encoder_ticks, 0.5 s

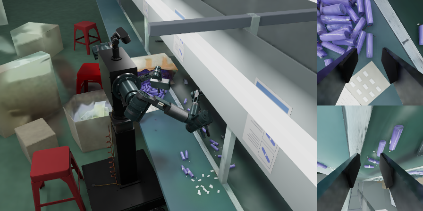R joints -35 77 24 -76 25 119 -56, 482 -321 59, 9 -59 -80, 98 20 -3, 32. L joints -98 -97 140 -113 24 125 -86, 410 271 75, 23 29 -93, 77 -64 -1, 40. Camera -340 -1516 1269, 31 77 -56, 93 -37 0
1647,2920,2323,1180,2331,3397,1406,32,931,942,3640,765,2326,3474,1064,40

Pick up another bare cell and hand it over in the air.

1519,2829,2452,1009,2402,3588,1642,32,926,938,3638,769,2324,3477,1064,40
